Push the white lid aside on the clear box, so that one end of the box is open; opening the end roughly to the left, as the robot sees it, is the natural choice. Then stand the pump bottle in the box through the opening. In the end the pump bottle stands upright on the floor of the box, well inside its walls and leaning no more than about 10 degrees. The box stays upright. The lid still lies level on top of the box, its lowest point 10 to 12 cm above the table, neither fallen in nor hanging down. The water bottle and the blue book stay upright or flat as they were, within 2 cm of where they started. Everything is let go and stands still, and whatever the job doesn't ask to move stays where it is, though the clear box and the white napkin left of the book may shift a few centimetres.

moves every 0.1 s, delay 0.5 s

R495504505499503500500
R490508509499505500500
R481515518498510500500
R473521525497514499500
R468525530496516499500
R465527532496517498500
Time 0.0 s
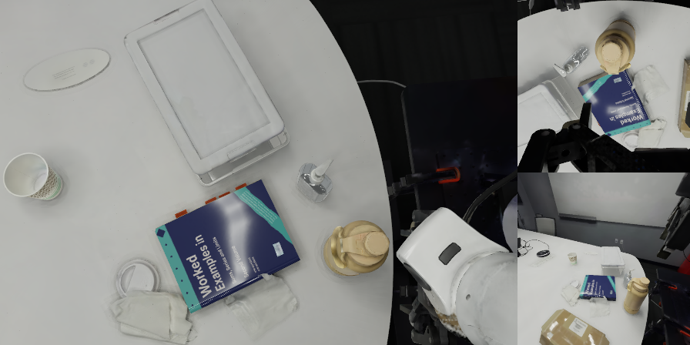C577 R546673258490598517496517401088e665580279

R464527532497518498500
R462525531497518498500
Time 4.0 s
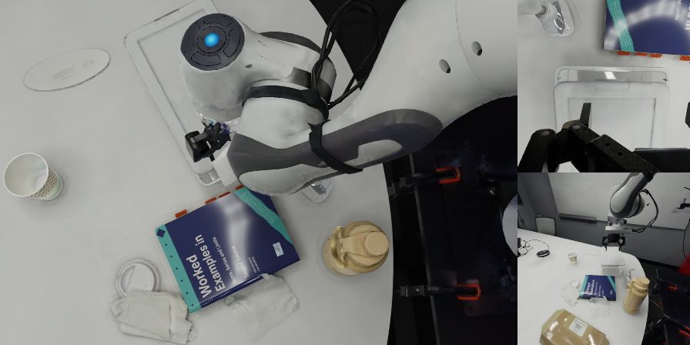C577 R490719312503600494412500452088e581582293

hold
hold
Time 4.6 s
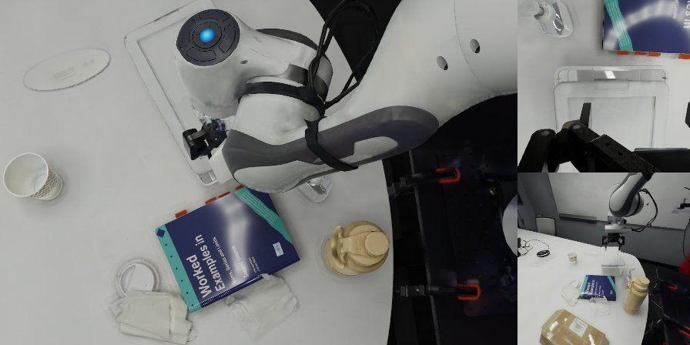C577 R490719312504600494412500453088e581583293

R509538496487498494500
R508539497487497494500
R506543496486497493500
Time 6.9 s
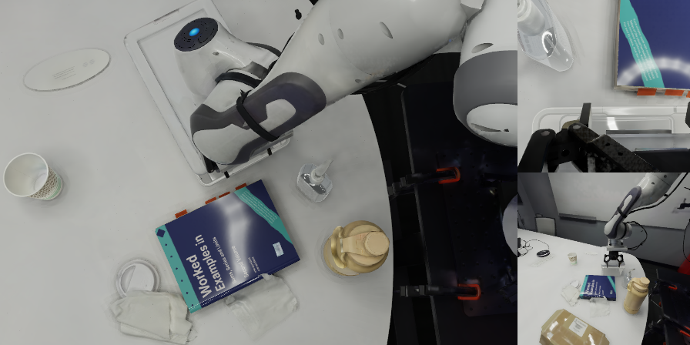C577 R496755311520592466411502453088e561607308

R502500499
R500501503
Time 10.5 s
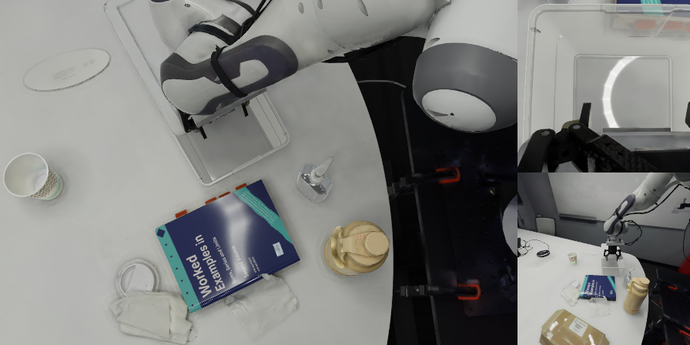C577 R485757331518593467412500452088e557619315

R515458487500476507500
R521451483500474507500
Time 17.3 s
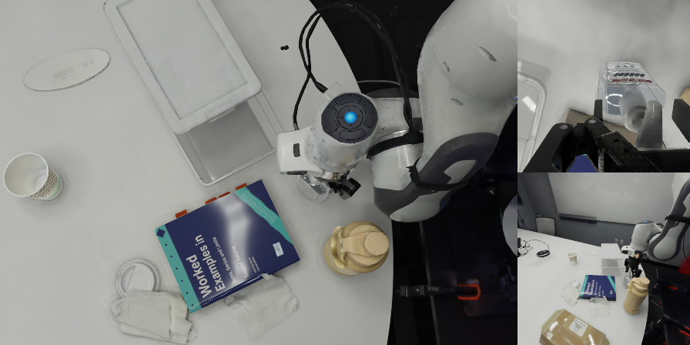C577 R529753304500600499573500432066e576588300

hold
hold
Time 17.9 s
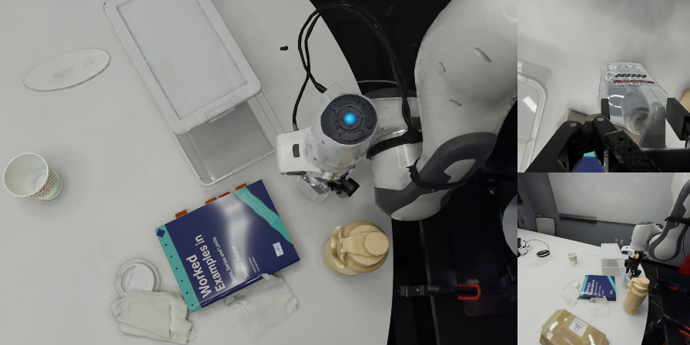C577 R529754305500600500573500432057e575588300

R500499500500500500460
R500499500500500500460
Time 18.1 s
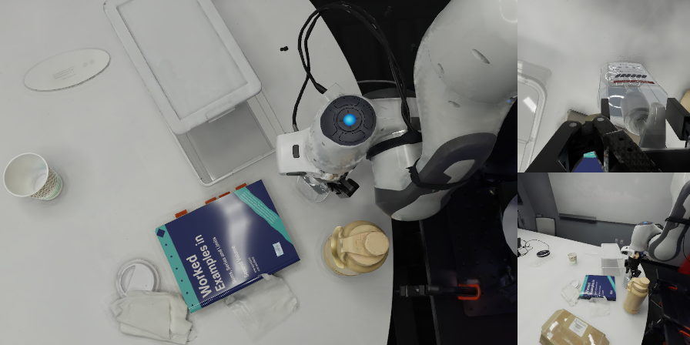C577 R529754304500600500573500432057e575589300

R500499500500500500465
R500499500500500499473
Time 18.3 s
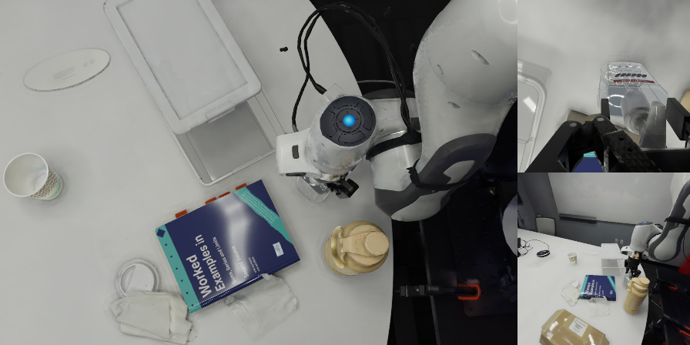C577 R529754304500600500573500432050e575589300

R500499500500500499474
R501500500500500499474
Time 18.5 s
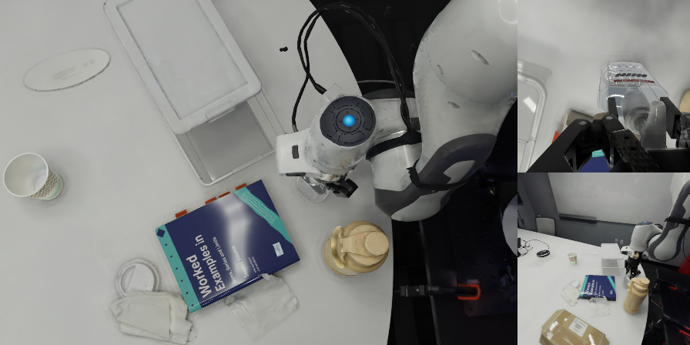C577 R529754304500600500573500432036e575589300

R501500500
hold
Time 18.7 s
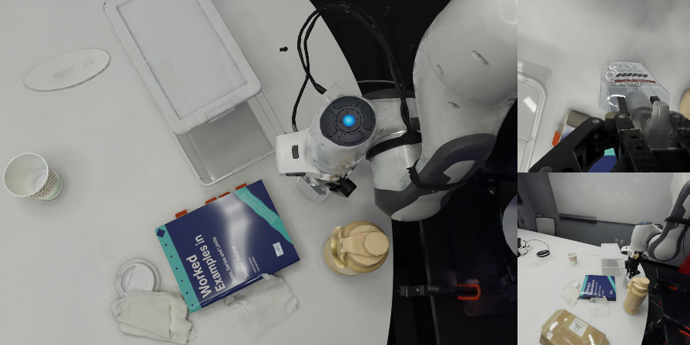C577 R529754304500600500573500432027e575589300

hold
hold
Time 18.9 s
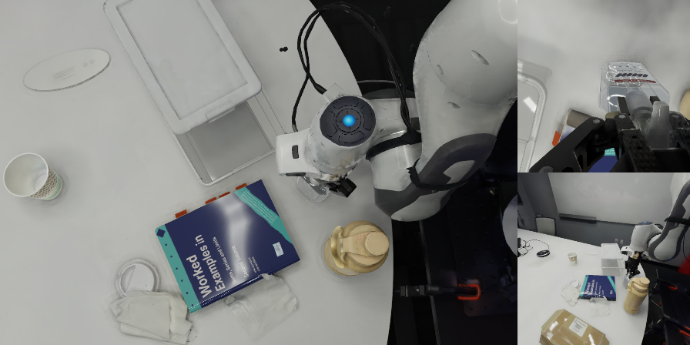C577 R529754304500600500573500432027e575589300

R501492500
R501484500
R501463501
R501442502
R502423504
R506412505
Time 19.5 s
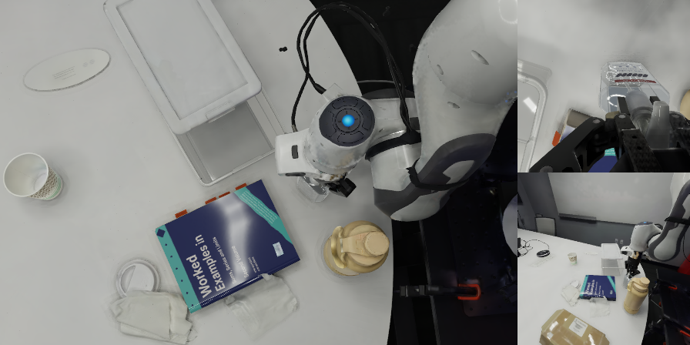C577 R529754304500600500573500432027e575588300

R505417508
R503426509503498501490
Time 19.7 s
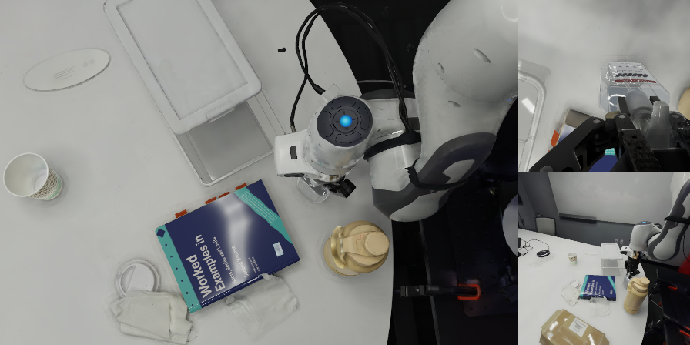C577 R528751304501600499573498431027e578586301

R502448509503500501490
R502467507502503501490
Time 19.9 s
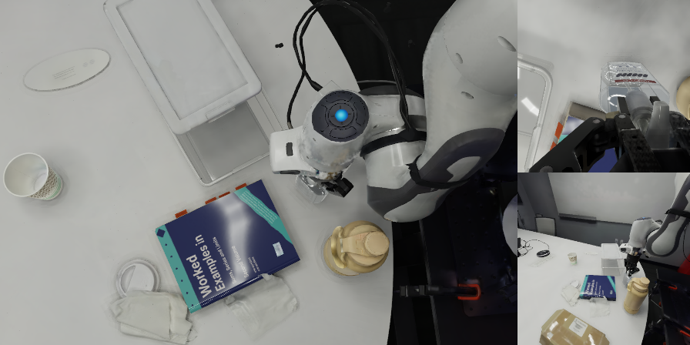C577 R526744304501600498572498431027e584582300

R501482506501509501490
R498489505500516501490
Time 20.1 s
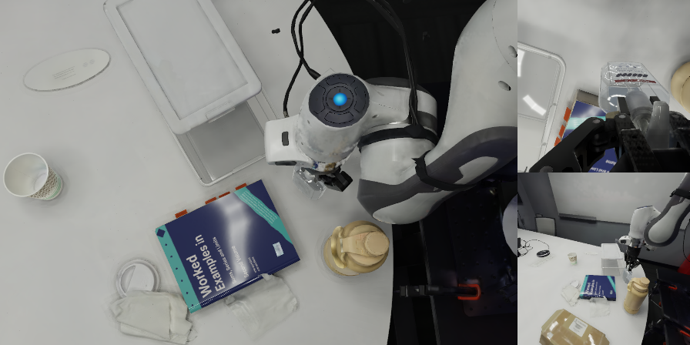C577 R524729305501600498572498430026e595575293

R494491506499522501490
R490490506499525501490
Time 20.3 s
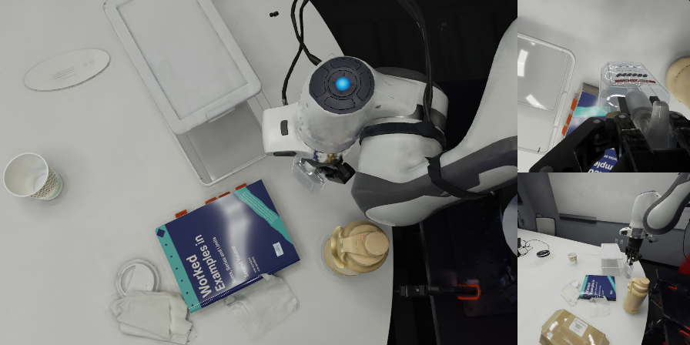C577 R524722306501600499572499430026e600573289

R486490507499527501490
R484491508499528500490
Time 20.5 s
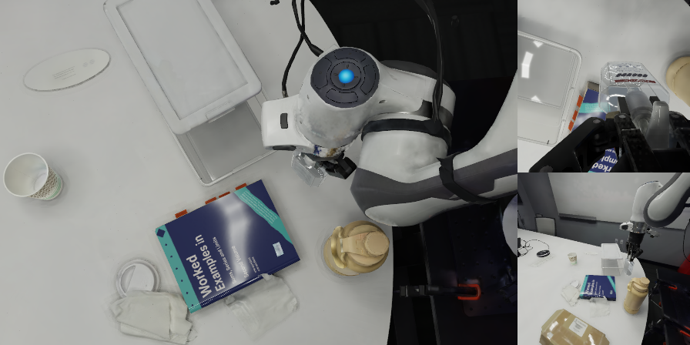C577 R524719307501600501569500427026e603572286

R482493508499529500490
R481496509499529500490
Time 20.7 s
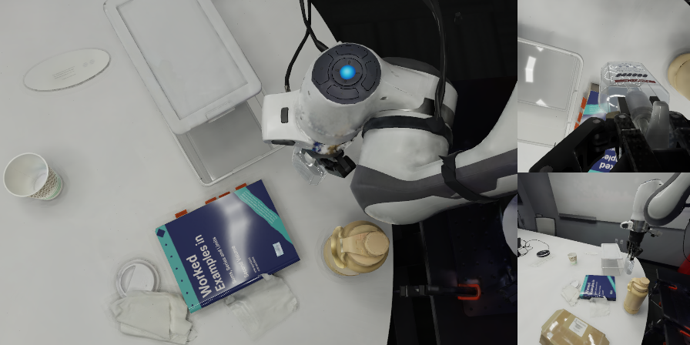C577 R523718308500600500560500420026e604571286

R479499511500528500490
R478501512500528500490
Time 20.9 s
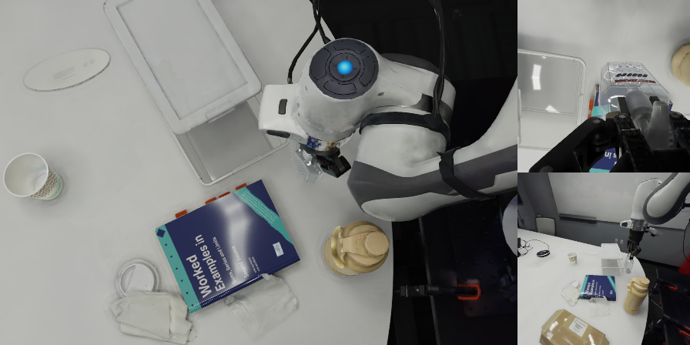C577 R521717309500600500549500413026e604571286

R477503514500528500490
R477504514499528500490
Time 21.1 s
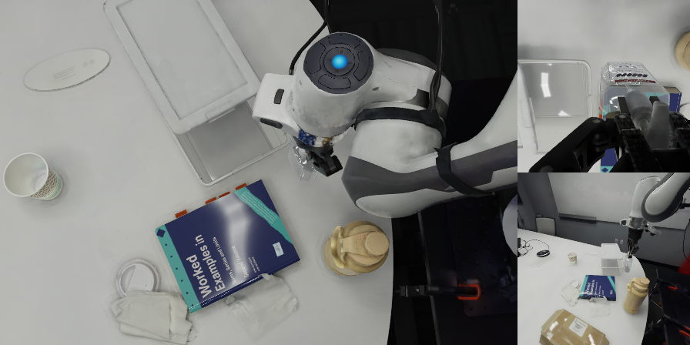C577 R520715309500600500539500408026e603572286

R476505514499528500490
R476505513499528499490
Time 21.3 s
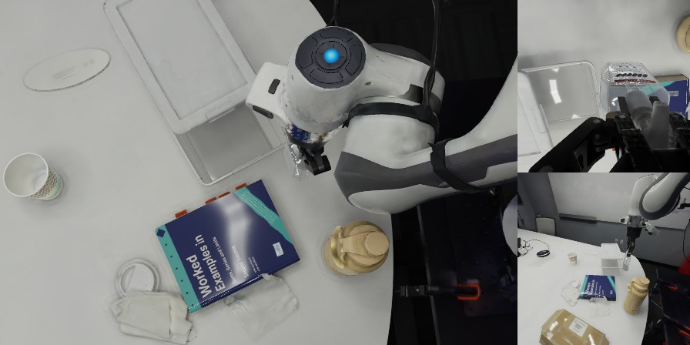C577 R517714310500600500525500403026e602572287

R476505512500528499490
R475505511500527499490
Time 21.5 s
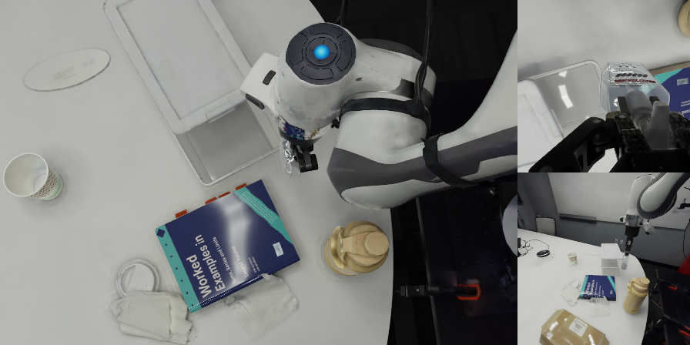C577 R514714312500600501508501400026e600573289

R475504511500527500490
R475504511500527500490
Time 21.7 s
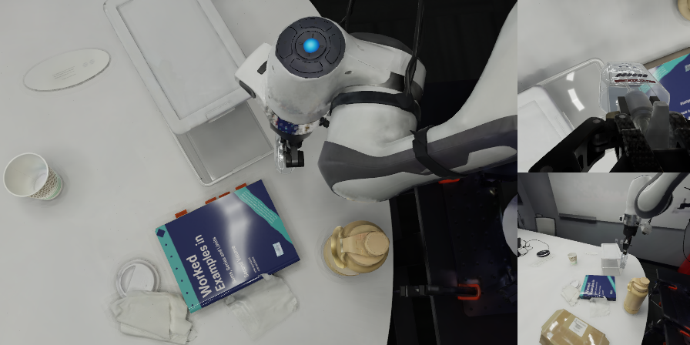C577 R511714314499600500497500400026e599573290

R476505512500528499490
R476505512500528499490
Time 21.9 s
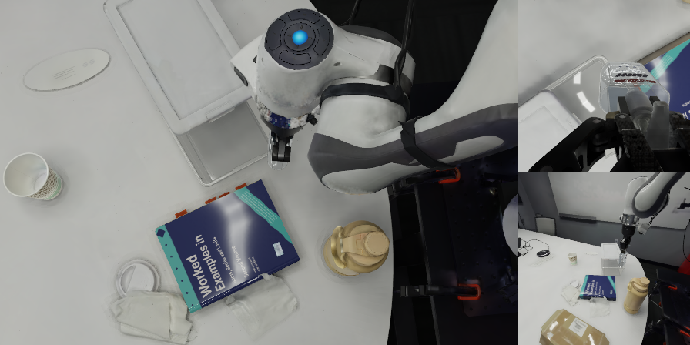C577 R509715316500600500482500402026e597575292

R476505512500528499490
R476505512500527499490
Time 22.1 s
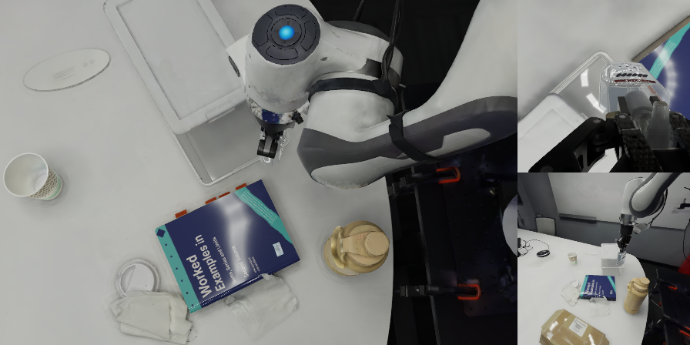C577 R505715317499600500469500405026e595576294

R477506511500526499490
R479506511500524499490
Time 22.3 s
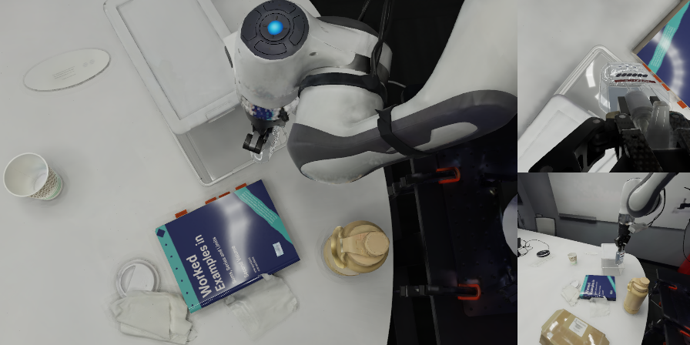C577 R501715319499600500452500412026e592577296

R482506509500520499490
R485505508500516499490
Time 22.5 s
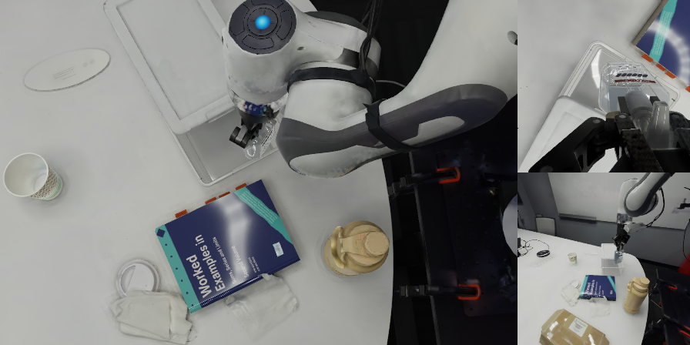C577 R498715320499600500440499420026e590578297

R487505507500514499490
R488504506500513499490
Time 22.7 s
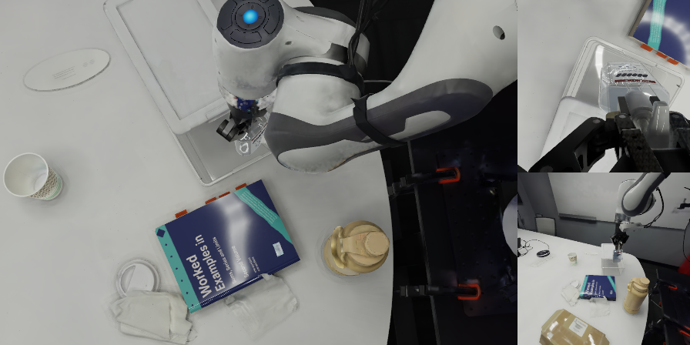C577 R495715322499600500430499428026e588580298

R489504506500513499490
R492504504500509499490
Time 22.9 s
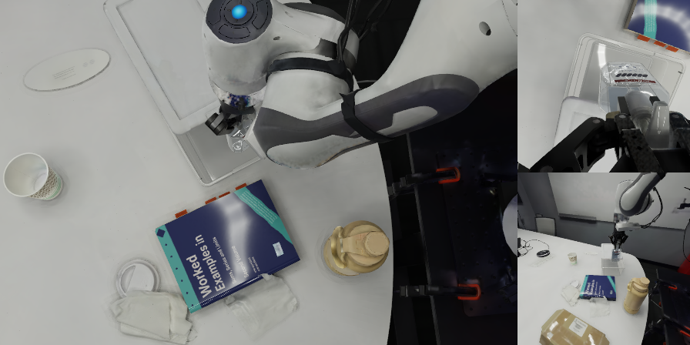C577 R493716323499600499423499436026e586581299

R493504503500508499490
R493504503500508499490
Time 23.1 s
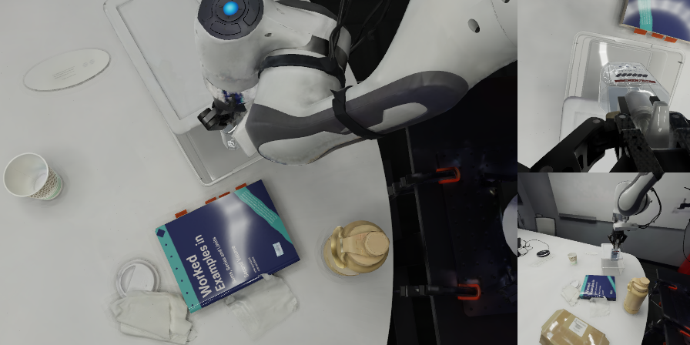C577 R491716324499600499419499442026e585581299

R495504502500506499490
R496504502500503499490
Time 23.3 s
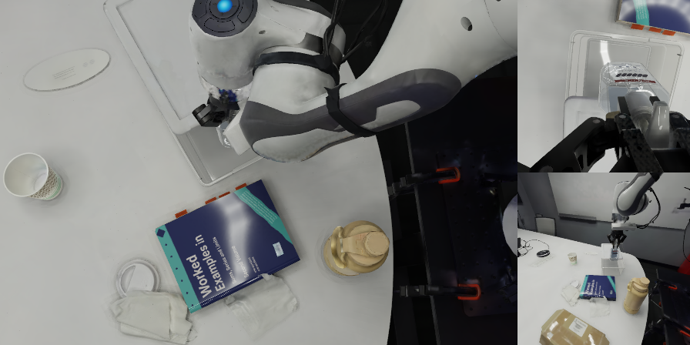C577 R490716325499600500415499447026e584582299

R498504501
R498503501
